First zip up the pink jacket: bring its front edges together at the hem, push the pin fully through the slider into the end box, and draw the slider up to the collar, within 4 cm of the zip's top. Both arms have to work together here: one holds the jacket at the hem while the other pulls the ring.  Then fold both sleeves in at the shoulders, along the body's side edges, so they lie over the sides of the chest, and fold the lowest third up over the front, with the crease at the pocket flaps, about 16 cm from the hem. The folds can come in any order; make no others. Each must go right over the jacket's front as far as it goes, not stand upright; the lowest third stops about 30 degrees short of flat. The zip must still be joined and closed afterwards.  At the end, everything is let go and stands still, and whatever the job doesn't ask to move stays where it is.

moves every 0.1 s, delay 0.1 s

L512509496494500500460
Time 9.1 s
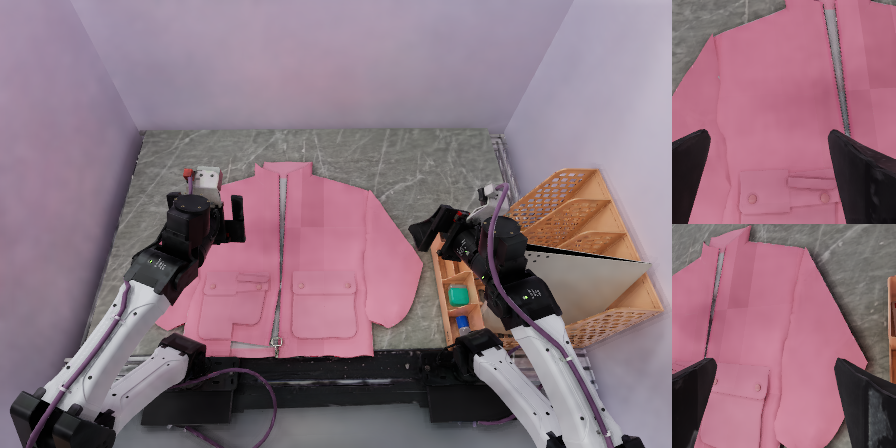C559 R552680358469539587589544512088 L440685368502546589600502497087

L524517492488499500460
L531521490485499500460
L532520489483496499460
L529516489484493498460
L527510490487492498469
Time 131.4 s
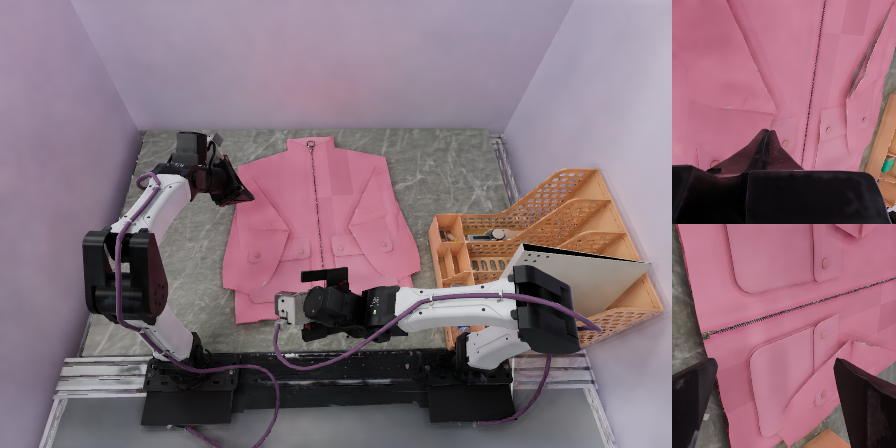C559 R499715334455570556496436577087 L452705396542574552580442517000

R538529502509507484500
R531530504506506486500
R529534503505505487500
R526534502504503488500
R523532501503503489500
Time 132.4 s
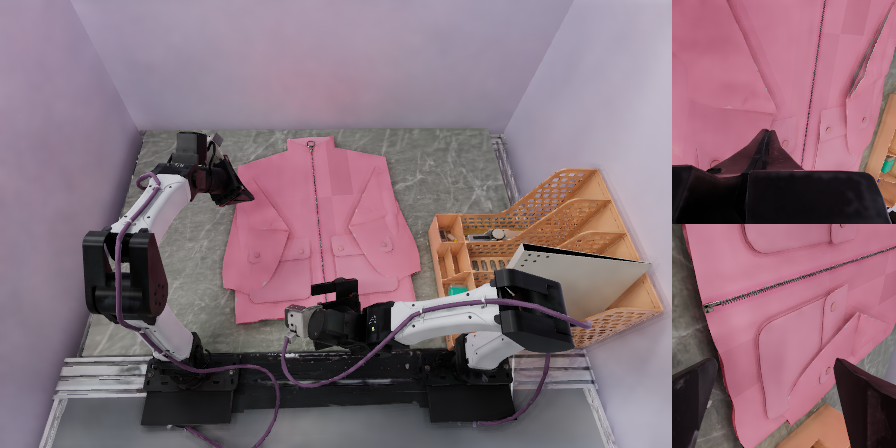C559 R504722334463568563495431572087 L452705396542574552580442517000

R521521501502502490500
R521520501502502490500
R522521501502502489500
R522521501502502489500
R520519501502502490500
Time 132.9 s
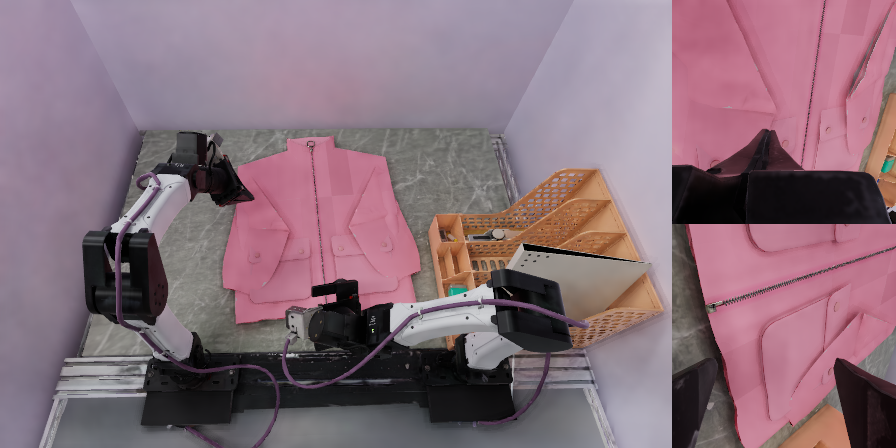C559 R506725334465569564493430571087 L452705396542574552580442517000

R515512501501502493500
R508504500501501497500
R504500500
R503500500
R502500500
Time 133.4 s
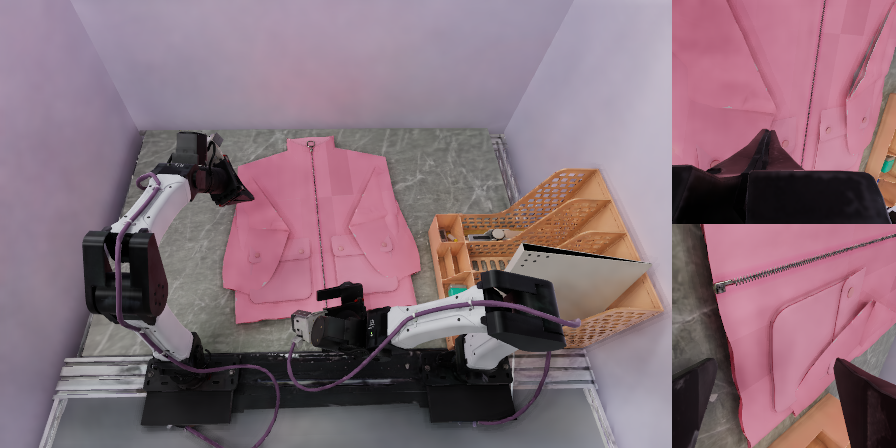C559 R509728334469569565490430570087 L452705396542574552580442517000

hold
hold
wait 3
R499501499 L490496490502501506500
R499504499 L479492479504503512500
R499505499 L476491475504503515500
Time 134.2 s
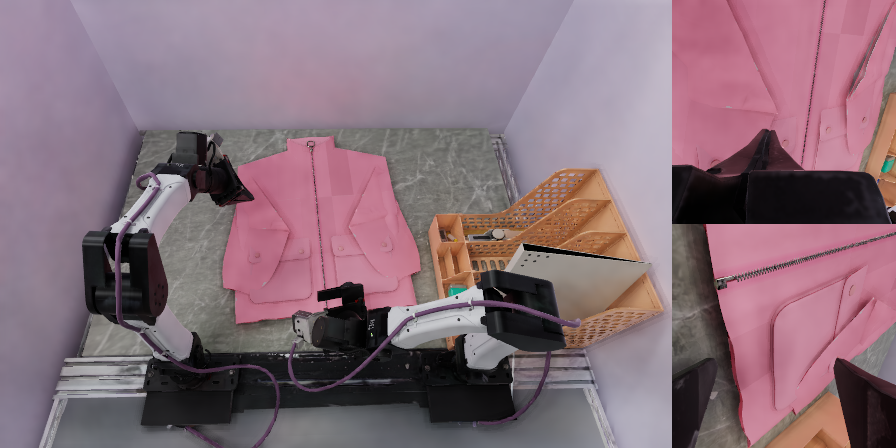C559 R510728334470570565490430571087 L451704394541574552581444516000

R498506499 L469491470505504518500
R496507499 L464494468504504521500
R495507499 L465502469501504520500
R494509499 L463502467501504521500
R494509499 L462501467502505522500
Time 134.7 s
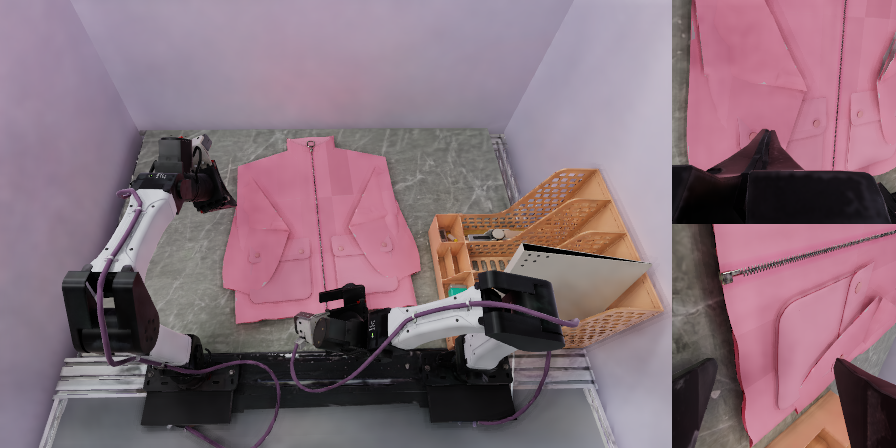C559 R511730334471570565489430571087 L442697385530576558591458507000

R493508499 L465503469501504520500
R493506499 L465500468501504521500
R493503499 L466500470501504521500
R494502499 L467502470500504520500
R494502499 L474505477499503515500
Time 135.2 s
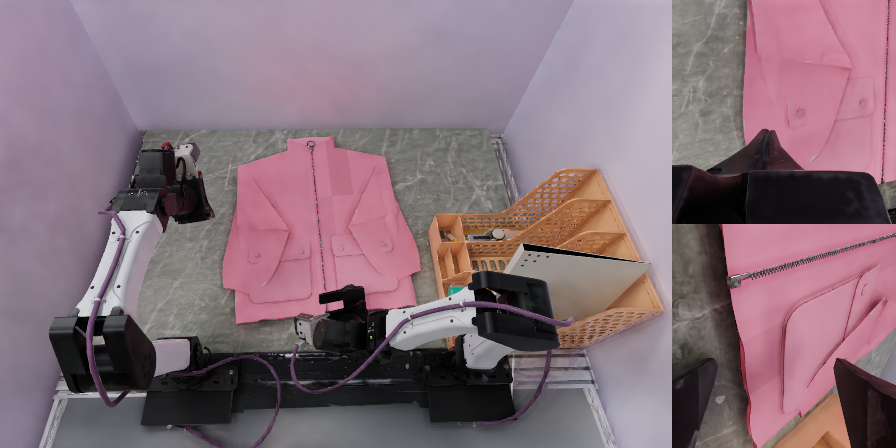C559 R511732334471570565489430571087 L431694374517576562598478501000

R495502499 L477506481498503513500
R495502500 L480507484498503512500
R497501500 L480508484498502511500
R498501500 L482506485498502510500
L484505487498501509500
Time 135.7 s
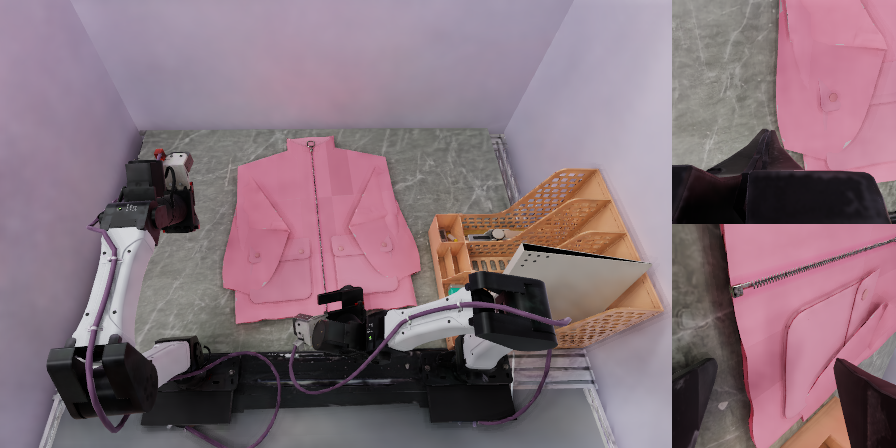C559 R510732334469570565490430571087 L426692369510576564599489497000

L486506489498501508500
L487507489497501508500
L487507489497501507500
L487506490498500507500
L489507492497500506500
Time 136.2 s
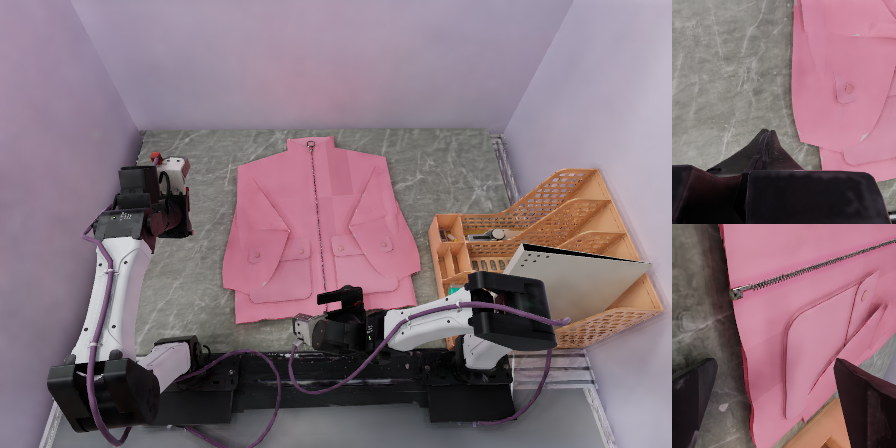C559 R509732334469569565490430571087 L423691366506576565600496495000

L491508494497500505500
L492508496497500504500
L493508497497499503500
L493508497497499502500
L494508497497499502500
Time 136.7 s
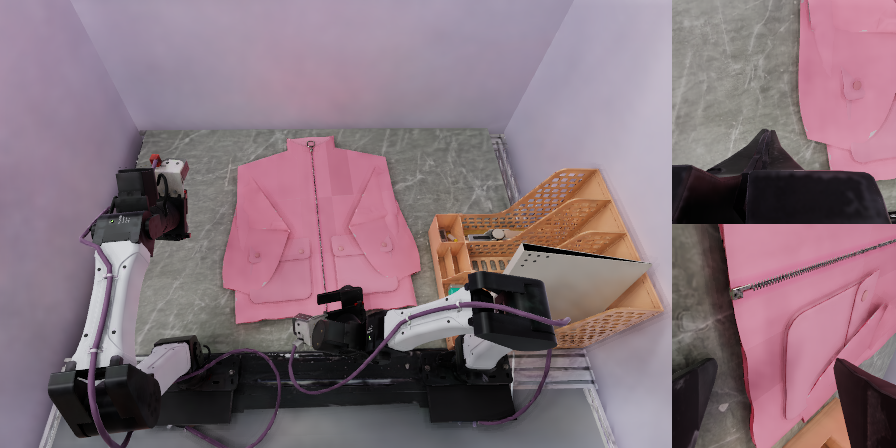C559 R509732334469569565490430571087 L422691365505576565600498495000

L495507498497499502500
L497506498
L499504500
L500503500
L500502501
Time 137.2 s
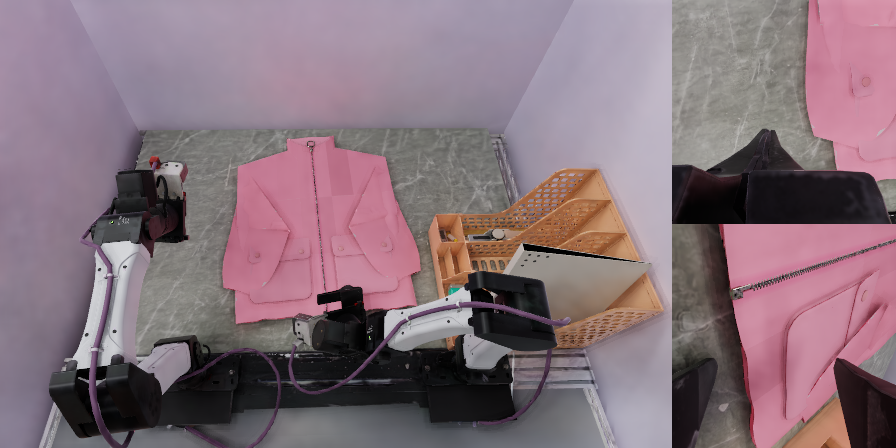C559 R509732334469569565490430571087 L420693364503577564600500496000

hold
hold
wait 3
R500501500
R501503500
R500503500
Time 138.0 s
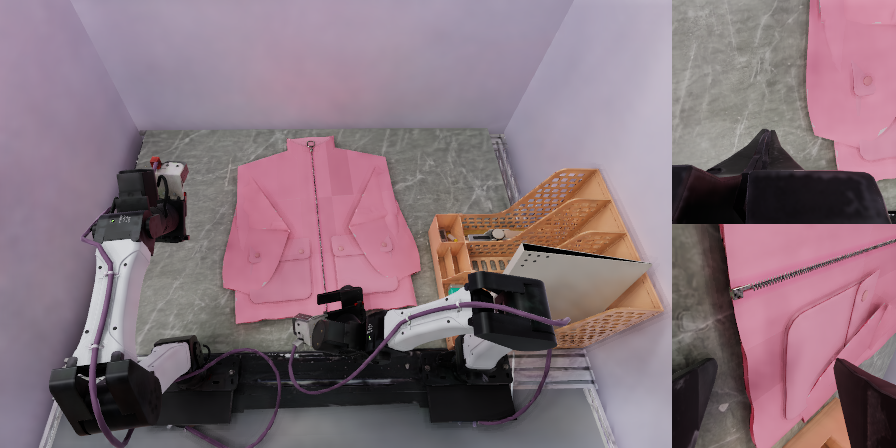C559 R510732334470570565490430571087 L420693364503578563600500496000

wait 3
R499497500
R499493500
R499494502
R499495503
R498496505
R498497507
R497497512
R496498517
R495498521
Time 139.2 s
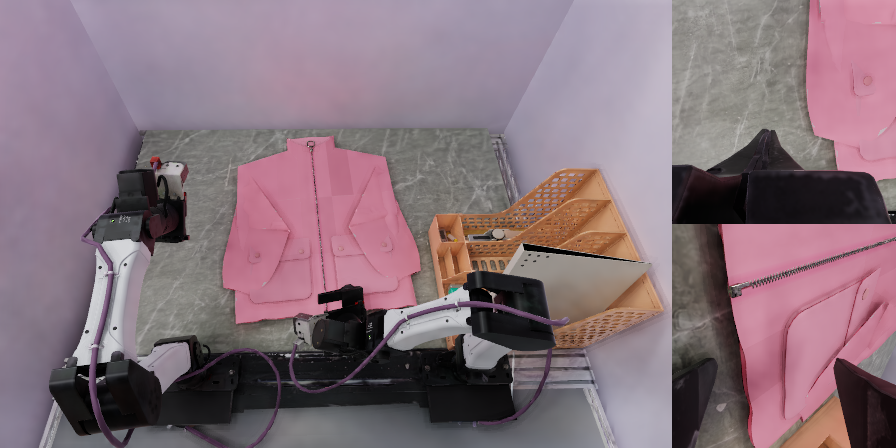C559 R510733336471570566490430570087 L420693364503578563600500496000

R493499521
R492495516
R492491512
R492486510
R492480510
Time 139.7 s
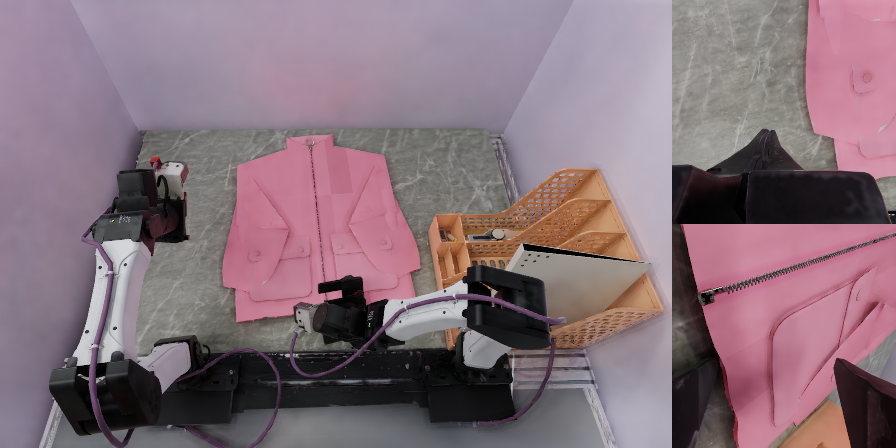C559 R510733341472570565489430571087 L420693364503578563600500496000

R492473511
R491466511
R489456511501500504500
R488451512501500504500
R490459511501499504500
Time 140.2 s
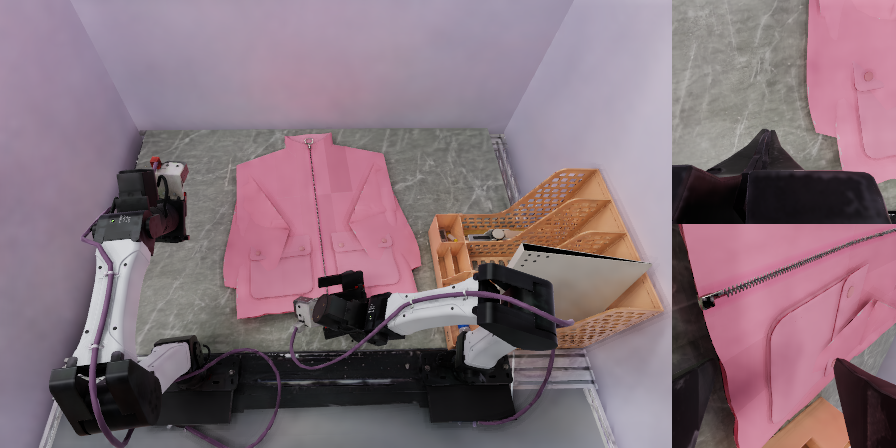C559 R510727343472571564489431572087 L420693364503578563600500496000

R493470508501499503500
R496480506
R495484504
R494484505501499503500
R493483505501499504500
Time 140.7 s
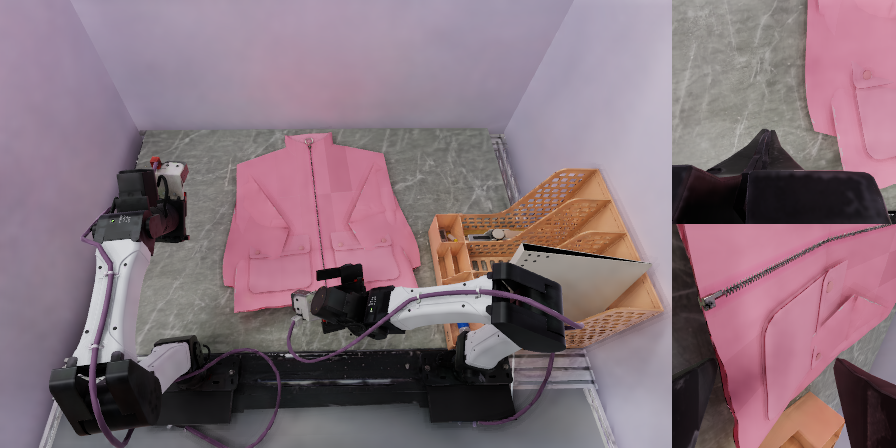C559 R510723344473571564488431571087 L420693364503578563600500496000

R493484505501499504500
R493487504501500504500
R495493501
R497499500
R499501499
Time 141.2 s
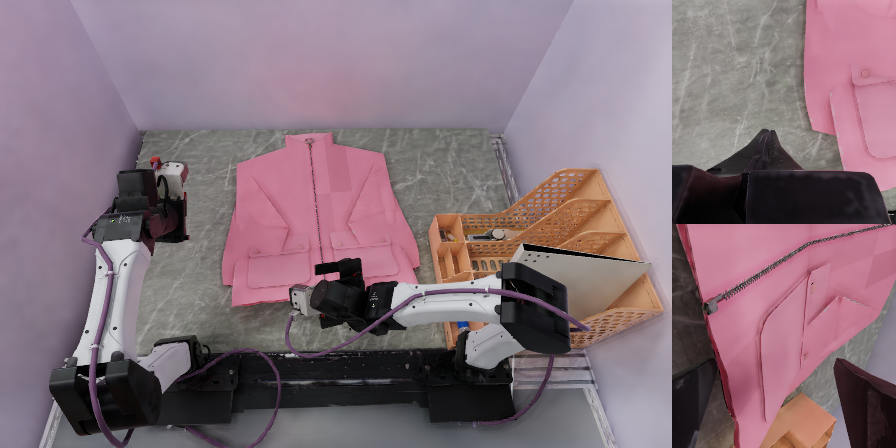C559 R508719345470570565490430570087 L420693364503578563600500496000

R499501499
R499501499
R499501499
hold
R498486510
R497470520499499501500
R495455532
R496447539
R497453543501498498500
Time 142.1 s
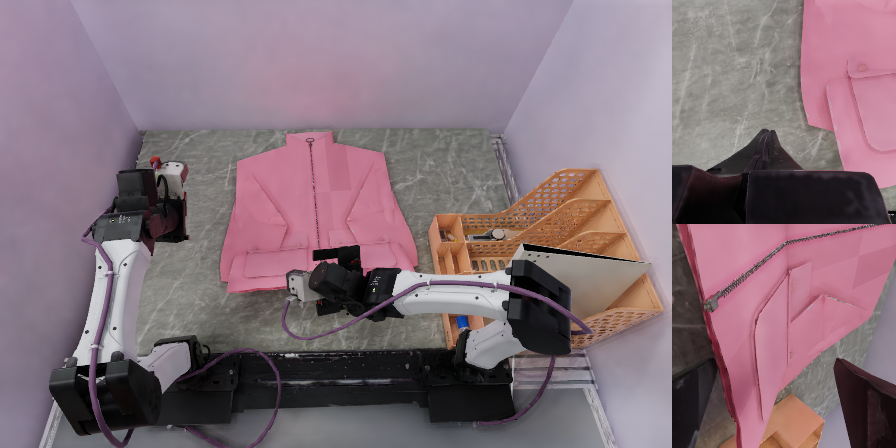C559 R506707354469569565494430571087 L420693364503577563600500496000

R498463545500496496500
R498479543498496494500
R498493542497495492500
R498503535496495491500
R497508535496495492500
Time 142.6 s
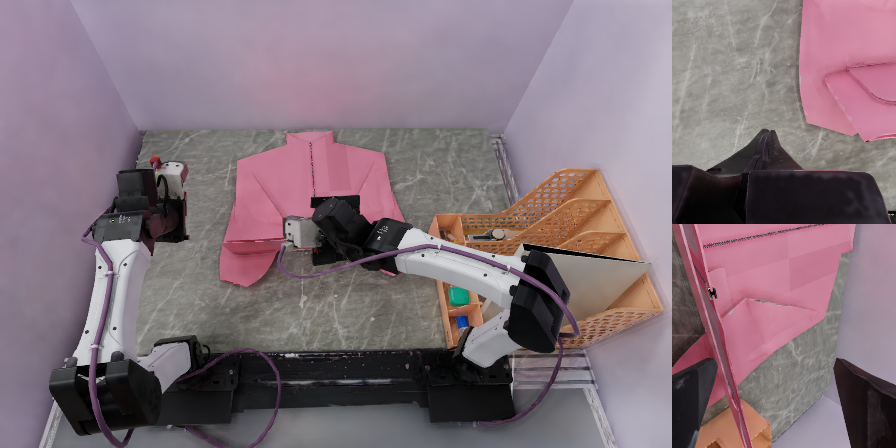C559 R504692373467566568497428569087 L420693364503577563600500496000

R497511537496495493500
R496510536497496494500
R494512538497496496500
R492514539498496497500
R492515534498496497500
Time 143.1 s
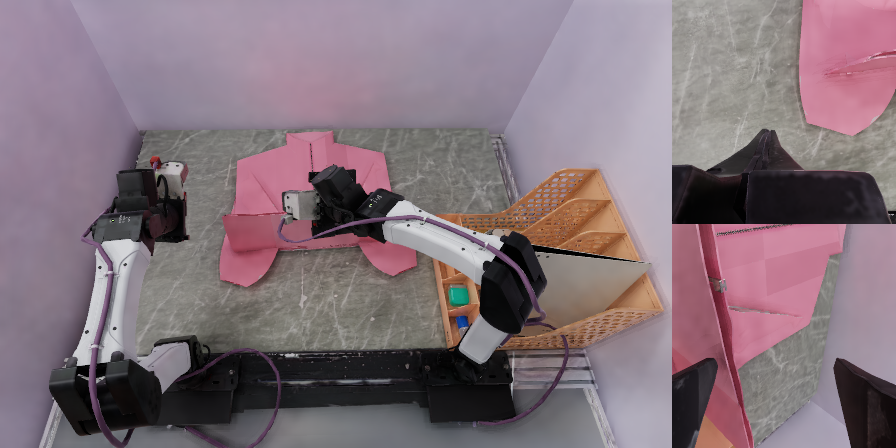C559 R504693388470569566493430571087 L420693364503577563600500496000

R493520536498497498500
R491521537499497499500
R490516528500497500500
R491507522500497500500
R492497515500497500500
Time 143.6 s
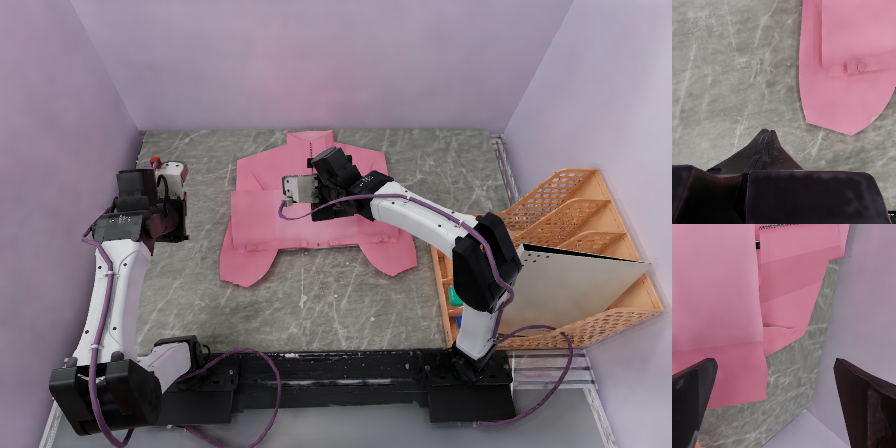C559 R504699400472571564491431572087 L420693364503577563600500496000

R498478503501497501500
R508469490
R525477479497498498500
R537477475498498498500
R541478476
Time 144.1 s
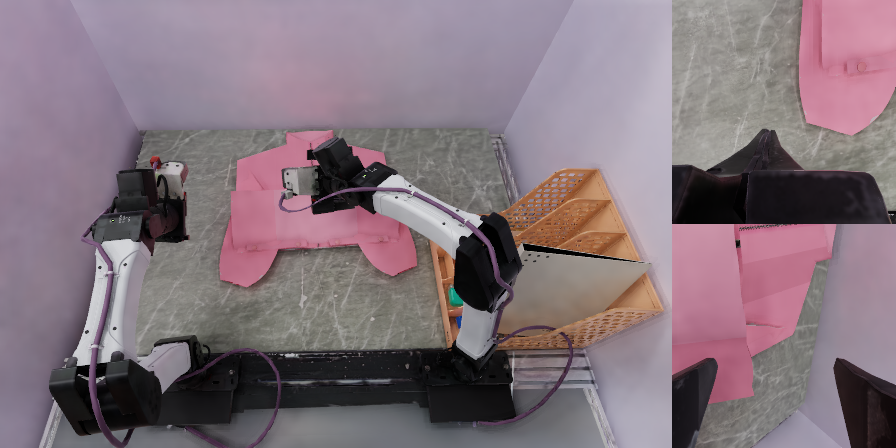C559 R505689399469569565491429570087 L420693364503577563600500496000

R535492480
R528505482496498497500
R522513484495498496500
R522517484494498496500
R522512485495498496500
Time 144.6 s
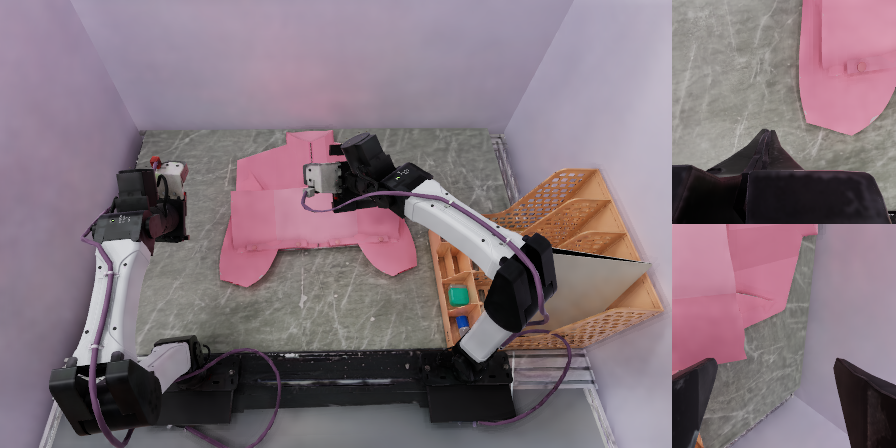C559 R516684395469568566492429570087 L420693364503577563600500496000

R518507487497498498500
R515506488497498498500
R513509488497498498500
R512511489496498497500
R513512489496498497500
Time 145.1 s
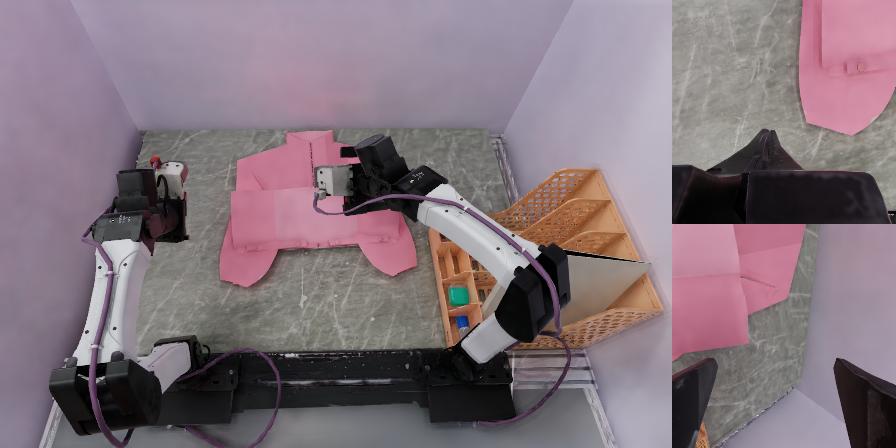C559 R521681393469568567493428569087 L420693364503577563600500496000

R512512490496498497500
R510512491496498498500
R507512492496498498500
R505513492496498498500
R504514492496498497500
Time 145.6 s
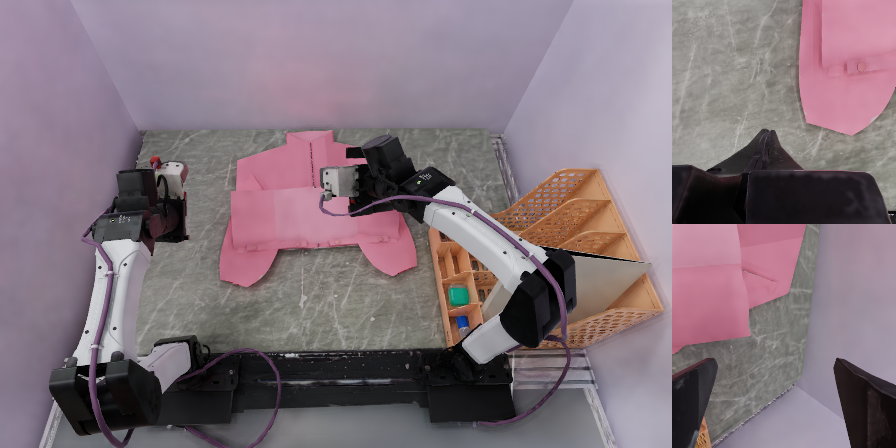C559 R523681392468568567493428569087 L420693364503577563600500496000

R504514492496499497500
R504514493496499497500
R504512494497499498500
R502507496
R501502498
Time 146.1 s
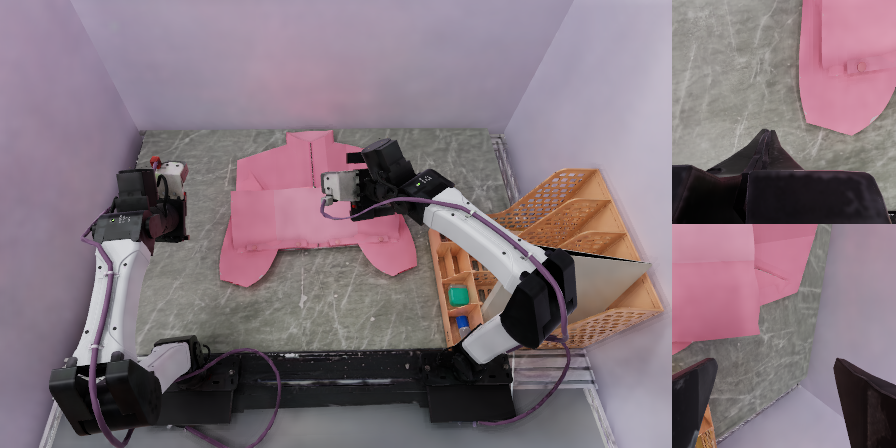C559 R524685390470571564490431572087 L420693364503577563600500496000

hold
R500498501
hold
hold
L500500500500500500540
L500500500500500500540
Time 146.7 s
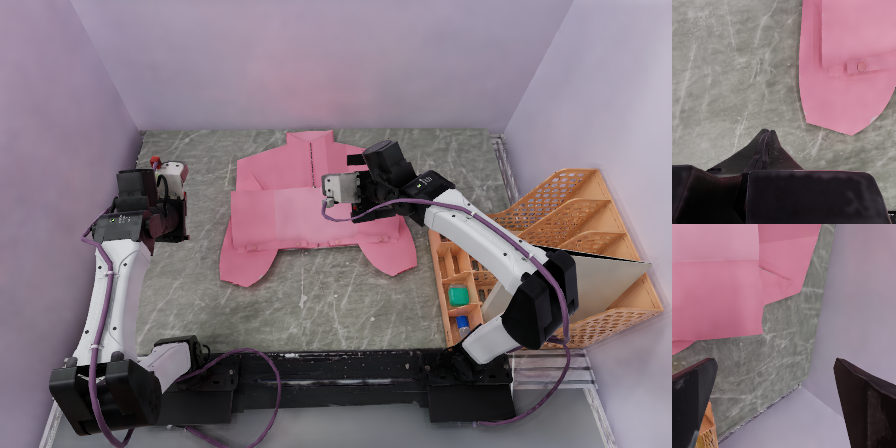C559 R524684390469571564490431572087 L420693364503577563600500496005

L500500500500500500540
L500500500500500500540
L500500499500500500540
L500500500500500500533
L500500500500500500511
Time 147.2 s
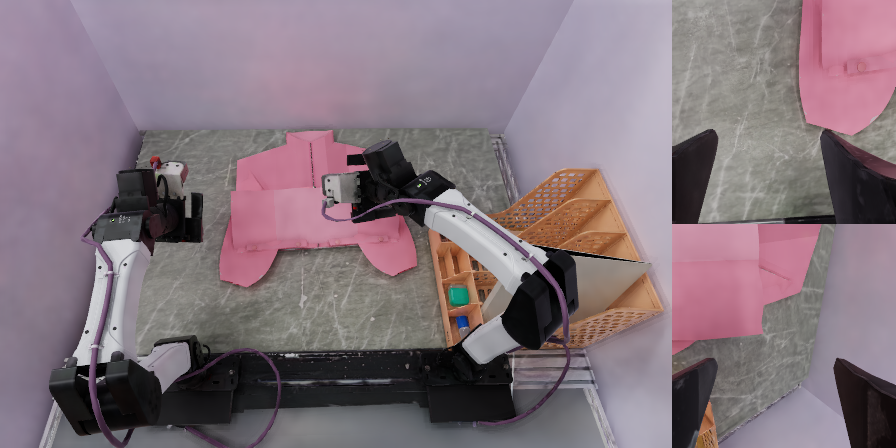C559 R524684390469571564490431572087 L420693364503577563600500496081

L500500500500500500505
hold
hold
hold
hold
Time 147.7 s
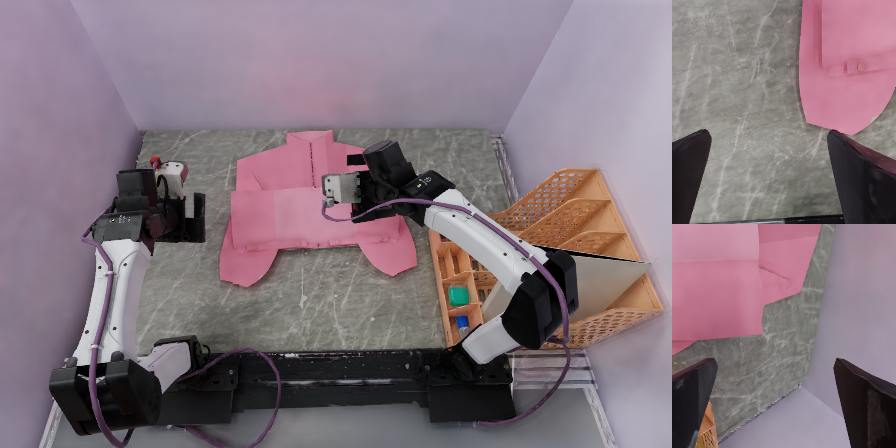C559 R524684390469571564490431572087 L420693364503577563600500496086

hold
hold
hold
hold
hold
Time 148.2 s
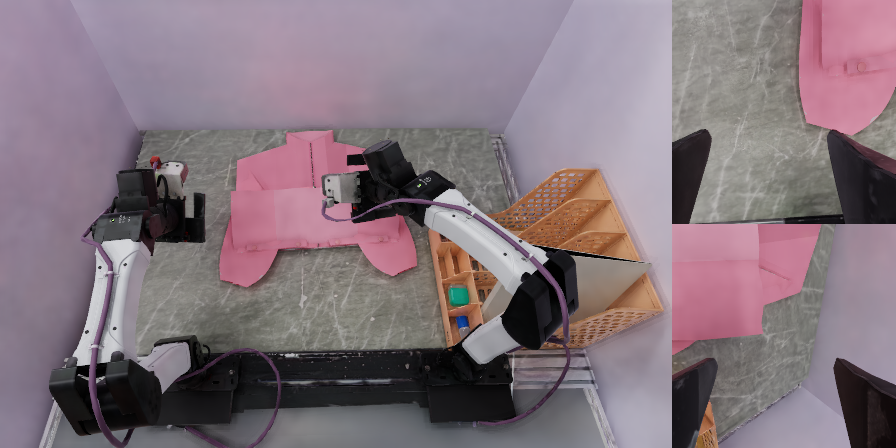C559 R524684390469571564490431572087 L420693364503577563600500496086

hold
hold
hold
hold
hold
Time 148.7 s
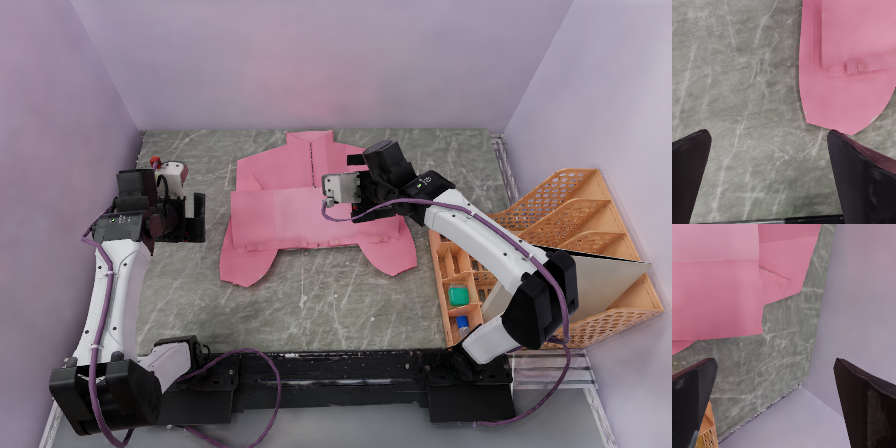C559 R524684390469571564490431572087 L420693364503577563600500496086

done
